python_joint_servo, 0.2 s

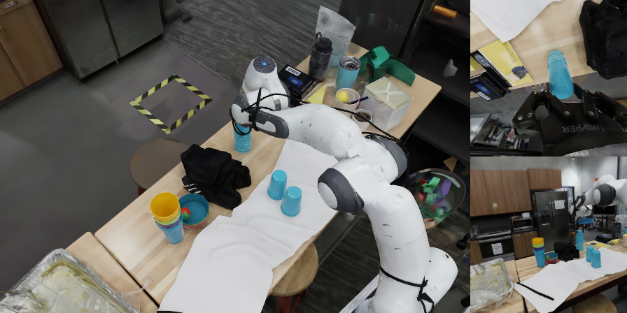R joints -2 35 -11 -81 9 134 -5, 784 -133 187, 29 -5 -96, 16 99 0, 61. Camera 79 520 1262, 44 -38 -81, -66 -75 0
arm.servo_j([-0.027, 0.619, -0.184, -1.408, 0.151, 2.336, -0.087])
arm.gripper.move(0.061)

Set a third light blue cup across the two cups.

arm.servo_j([-0.027, 0.620, -0.184, -1.409, 0.151, 2.337, -0.087])
arm.gripper.move(0.021)
